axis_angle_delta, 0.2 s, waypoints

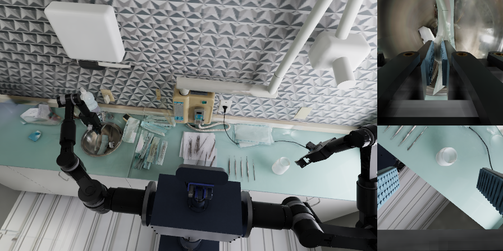R 292 -491 402, 27 -1 -96, 64 -74 19, 84. L 511 694 76, 0 0 -100, 3 100 0, 9. Camera -196 30 1298, 56 4 -83, 10 -100 2

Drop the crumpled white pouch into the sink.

right position: 0.0 0.0 0.0; rotation: 0.82 0.01 -0.57 0.1
left position: 0.0 0.0 0.0; gripper: 0.7
